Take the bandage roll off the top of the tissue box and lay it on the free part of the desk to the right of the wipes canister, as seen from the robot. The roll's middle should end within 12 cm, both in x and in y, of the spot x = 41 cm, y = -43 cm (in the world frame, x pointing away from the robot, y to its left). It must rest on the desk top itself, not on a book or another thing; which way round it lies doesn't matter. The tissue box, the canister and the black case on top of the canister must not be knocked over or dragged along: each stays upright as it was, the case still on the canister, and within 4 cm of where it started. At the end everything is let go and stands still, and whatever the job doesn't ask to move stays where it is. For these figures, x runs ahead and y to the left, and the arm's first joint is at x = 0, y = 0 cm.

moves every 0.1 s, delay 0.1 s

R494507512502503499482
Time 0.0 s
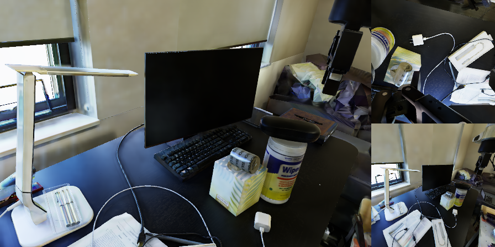C527 R571538366496600492456491411088e668475298

R488514524503506497482
R488513523503506497485
R487519530504508495494
R485522535505510494500
R483524540507511494500
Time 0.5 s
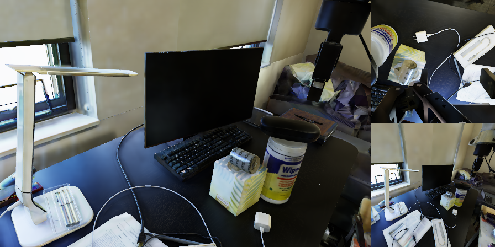C527 R568542371496600494453493412070e665472300

R485520535506509494500
R485522535506510494500
R484524536506510494500
R483527538507511494500
R486523533506510494500
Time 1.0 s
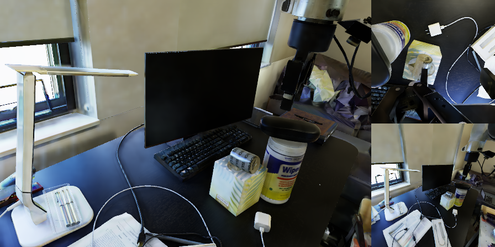C527 R562553382501600500442501418070e653466306

R486526532506510494500
R486528532506510494500
R485533533507511494500
R487528529506510495500
R487531527506510495500
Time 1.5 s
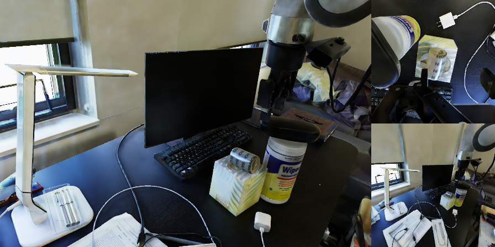C527 R557564392507600506434509425070e641463314

R487533527506510494500
R487538527507511494500
R489532524506509495500
R490533521505508496500
R491531519505507496500
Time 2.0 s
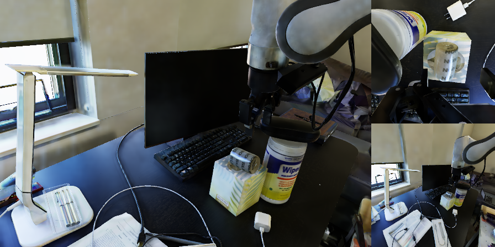C527 R554577398514598511427517434070e629461322

R492529517504507497500
R493526515504506497500
R494519513504505498500
R495515511503503499500
R495512510503502499500
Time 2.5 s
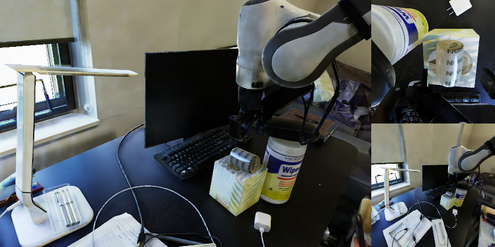C527 R553587401518598512424521439070e622462329

R496510509
R497509508
R497509508
R497508508
R497509507
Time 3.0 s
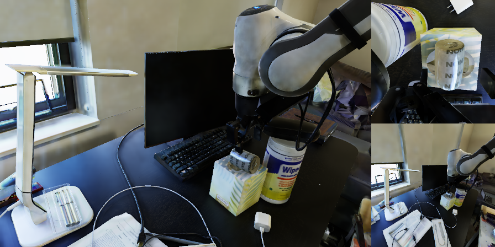C527 R552592402518597513424522439070e619463332

R498506507
R498503506
R498501506
R498499506
R498499506
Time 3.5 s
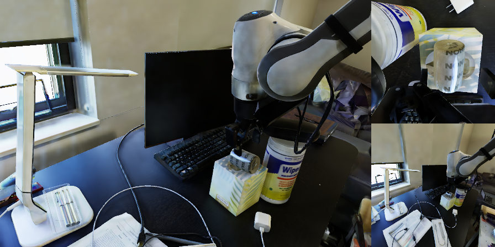C527 R552594402518597513424522439070e618463333

R498499506
R498499505
R499499504
R499500502
hold
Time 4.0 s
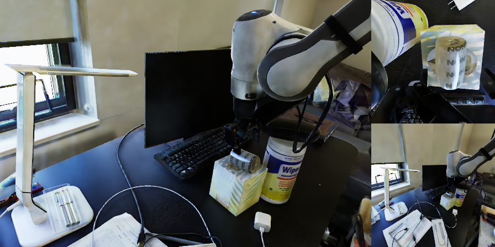C527 R552594404519597514423523440070e617463333

hold
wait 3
R501511501
R502520502
R503526502
R505527501499499500500
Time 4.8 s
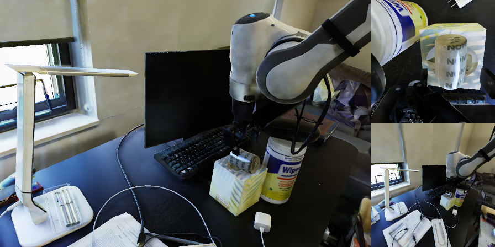C527 R551596405519597515423524440070e616464335

R506523501
R506518501
R506514501
R506512500
R506511500
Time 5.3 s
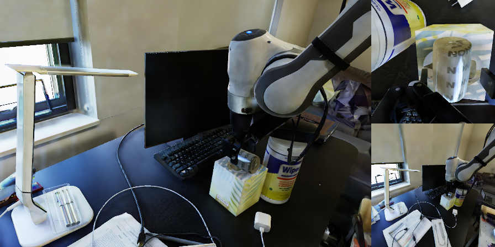C527 R552604405519597514424523439070e612465339

R506511500
R507511500
R507508500
R506505500
R506502499
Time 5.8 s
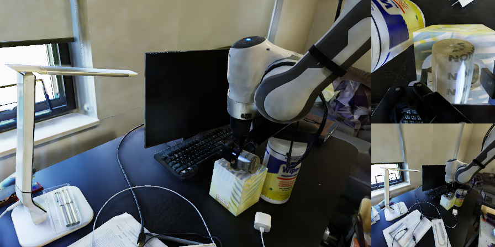C527 R552607406519597514424523439070e610466341

R505501499
R505500499
R505500499500500500460
R505500499500500500460
R503499498500500500460
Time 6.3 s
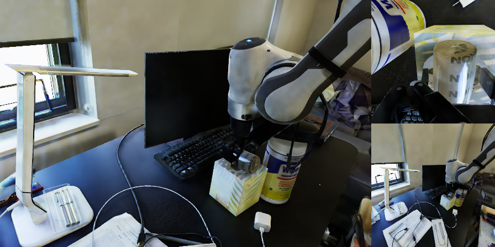C527 R553608406519597514424523440063e610466342

R502499498500500500460
R500498498500500500460
R500498498500500500460
R500498498500500500460
R500498498500500500460
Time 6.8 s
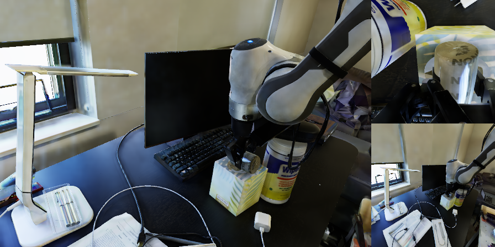C527 R553608406519597514424523440044e610466342

R500498499
hold
hold
hold
hold
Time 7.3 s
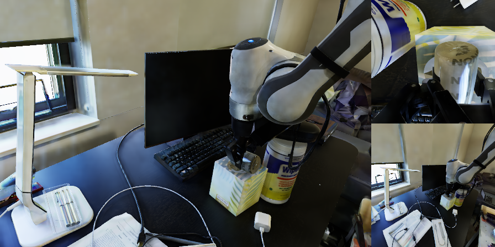C527 R553608406518597514424523440044e611466340

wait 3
R499487498
R497474497
R497452496
R496434496
R501422501
R506418506499498501490
R515422514498497503490
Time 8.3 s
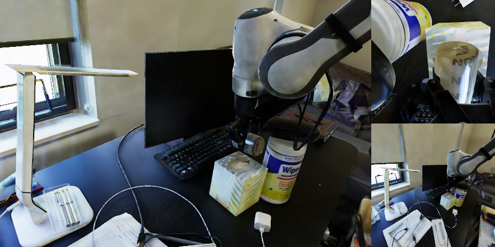C527 R553590406519597515422524442043e619463332

R523427522497497506490
R533439532496497507490
R540448540496497508490
R540464541496497507490
R536477539496497506490
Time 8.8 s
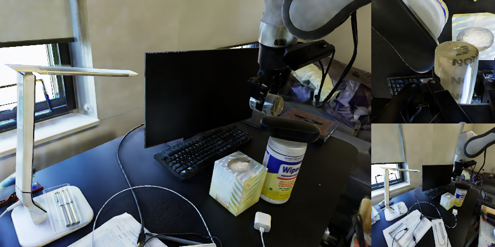C527 R563565416511598515421518442043e632461322

R532487536496497505490
R521493527497497503490
R520498528497497503490
R521501532497497504490
R525504538497497505490
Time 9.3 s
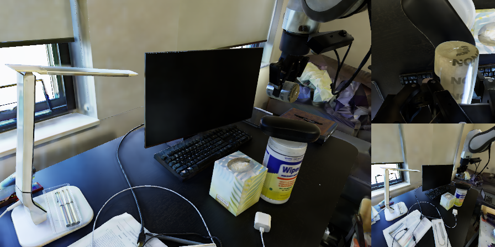C527 R576560427505599513420512441043e636461322

R520505535498497504490
R520510537499497504490
R519514538499497505490
R522517542499497505490
R518515537500497504490
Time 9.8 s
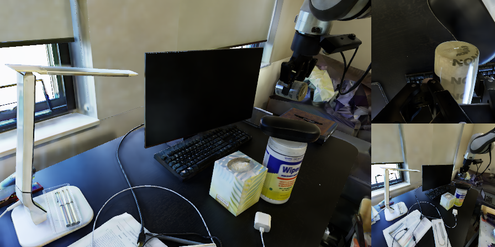C527 R586562436499599510420506441043e635461325

R519518538500497504490
R519521538500497504490
R522524541500497505490
R519521536500497503490
R520524537500497503490
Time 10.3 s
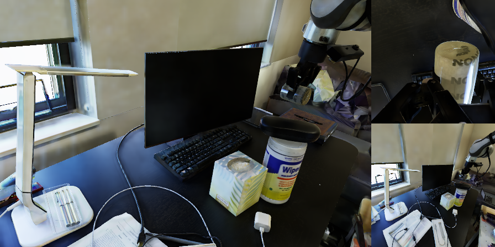C527 R594569445493599509420500441043e632462332

R519527537500497504490
R521532540500497505490
R519527535500497503490
R519531535501497502490
R518533535501497503490
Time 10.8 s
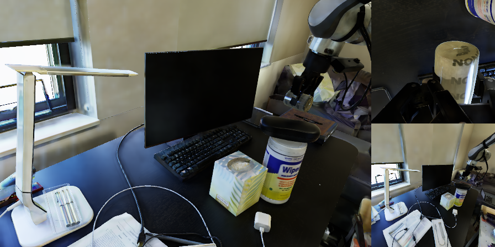C527 R602578453488599507420494440043e628463341

R519538536501498504490
R518532532501498503490
R518536532501498502490
R517539532501497501490
R517544533501497502490
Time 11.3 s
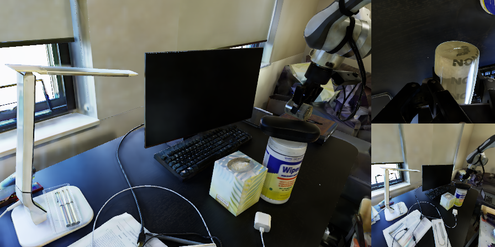C527 R607588460483598507420490441043e623467352

R514537529501497501490
R513541528
R511544527502497500490
R511549527502498500490
R510542523
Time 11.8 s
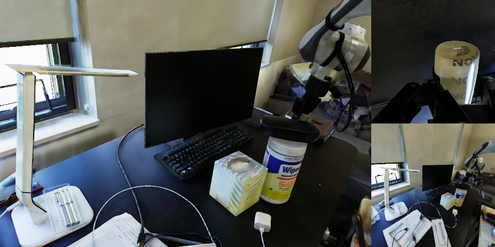C527 R612601466481598506421488440043e619473362

R509543521
R507540520502497500490
R505538519502497500490
R505536518502498500490
R504529516
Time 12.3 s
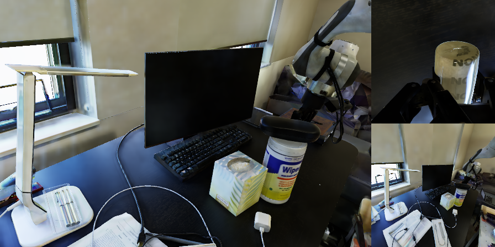C527 R615614469482598506421489440043e616479371

R503525514
R503522513502498501490
R502520512502498501490
R502519512502498501490
R502519512502498501490
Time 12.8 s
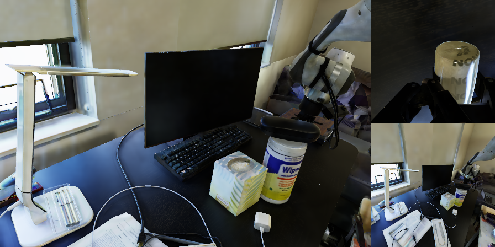C527 R615620470482598505421489440043e615482375

R502519511502498501490
R502519511502498501490
R502516511502498501490
R502513511502498501490
R502511510502498501490
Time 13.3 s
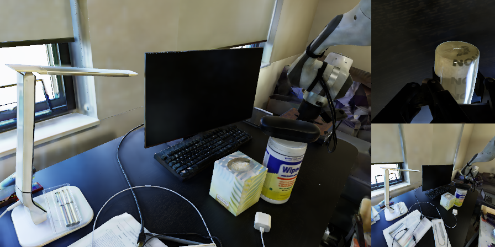C527 R615623470482598505421489440043e615484377

R502509510502498501490
R501509510502498501490
R502508508
R501507506
R501504503
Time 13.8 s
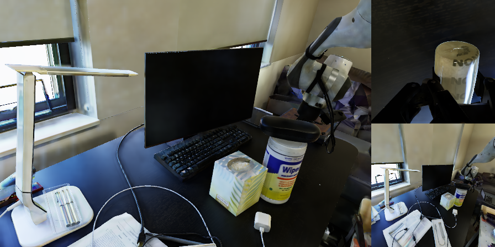C527 R616625472481598506422489439043e615486379

hold
hold
R499498499
R499498499
R500498498
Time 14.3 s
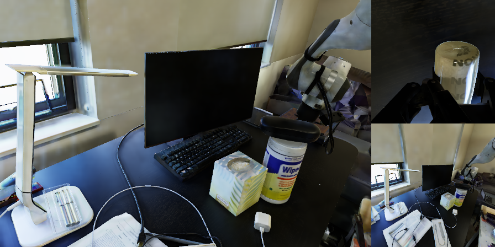C527 R616626473481598507422489438043e615487380

R500498498
R500498498
R500498498
R500498498
R500498498
R500509498
R500518498
R500525498
R501529499
R502526500
R502522502
R502518504
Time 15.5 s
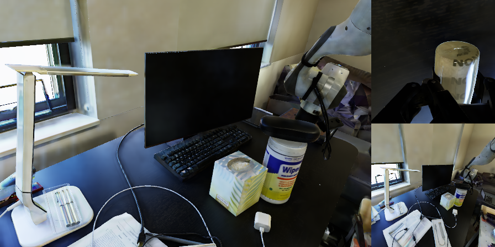C527 R615632471481598506422489439043e615489382

R501516505
R501516506
R501517506
R501517506
R501515505
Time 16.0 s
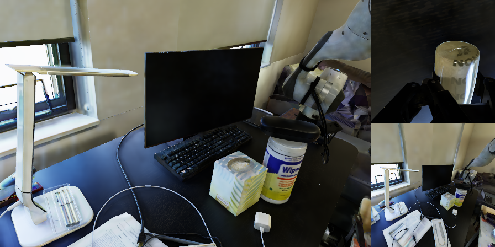C527 R615636471481598506422489439043e615491384

R501512505
R501509505
R501507505
R501506505
R501506505
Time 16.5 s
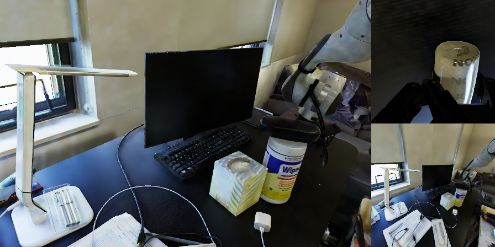C527 R616638472481598506422489439043e615493385

R500505503
R500503502
hold
R500502499
R500502499
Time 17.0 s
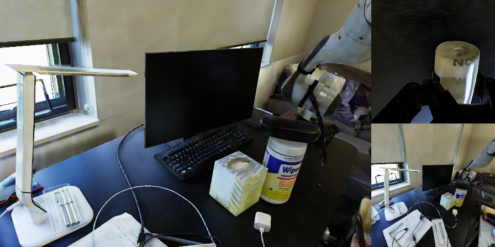C527 R616639473481598507422489438043e615494386

R500502499
R500502499
R500502499
R500502499
R500502499
R500502499
R500502499
R500502499500500500527
R500502499500500500527
R500502499500500500527
R500500500500500500521
R500495502501500500513
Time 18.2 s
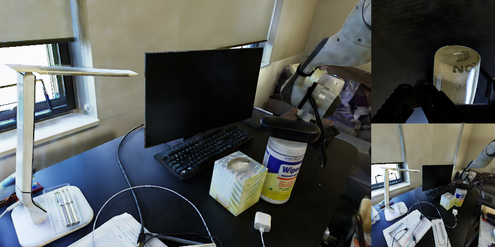C527 R616641472481598506422489438062e615495387

R500491504
R500491503
R500492500
R500493498
R500495497
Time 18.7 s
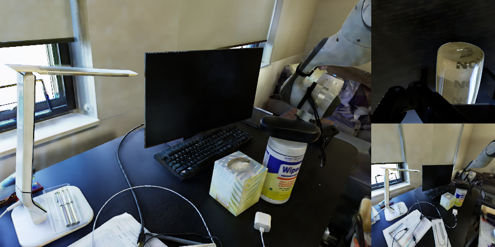C527 R616641473482598507422490438071e615495387

R500497496
R500499494
R500500494
R503485494
R506470495
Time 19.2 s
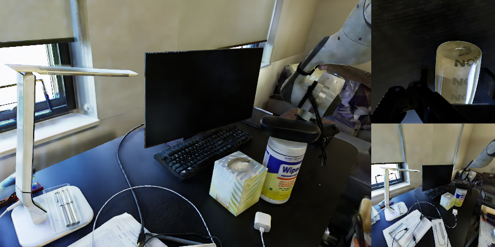C527 R616640473481598507422490439071e615494386

R510448495499500500517
R512431492499499500517
R512429490498500499515
R510433487498501499506
R505456487498501499500
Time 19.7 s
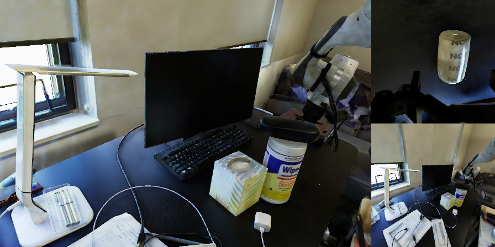C527 R620624474480598509423490437088e617485379

R502478489497502498500
R500495491497502498500
R500503494497502497500
R501504497497502497500
R501503499497502497500
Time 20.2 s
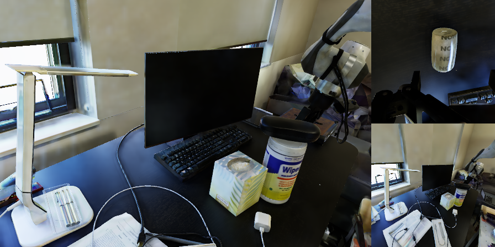C527 R621612471478597509423489437088e620478372

R501502501498501497500
R501502501
R501501502
R501502503
R501502503
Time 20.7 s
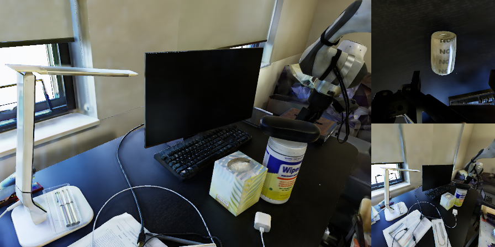C527 R621612470481598507422490438088e619478371

R501501503
R500501503
R500500503
hold
hold
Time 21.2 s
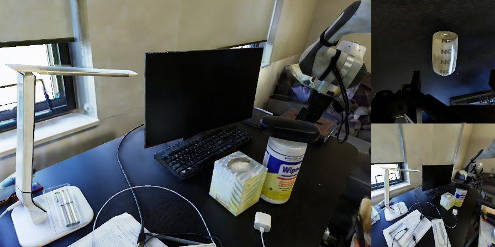C527 R621613471481598507422490438088e619479372

hold
hold
hold
hold
hold
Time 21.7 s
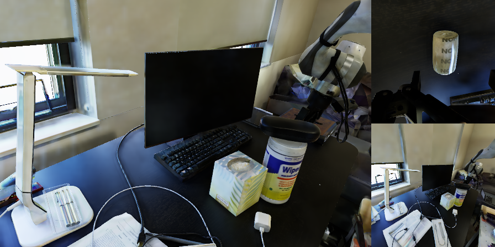C527 R621613471481598507422490438088e619479372

hold
hold
hold
hold
hold
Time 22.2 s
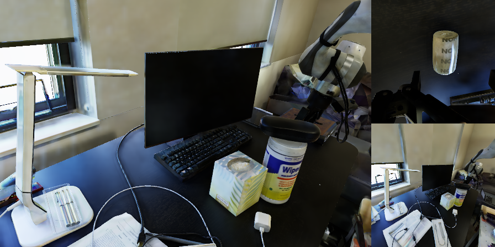C527 R621613471481598507422490438088e619479372

hold
hold
hold
hold
hold
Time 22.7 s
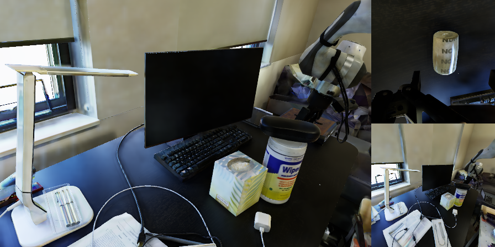C527 R621613471481598507422490438088e619479372

done
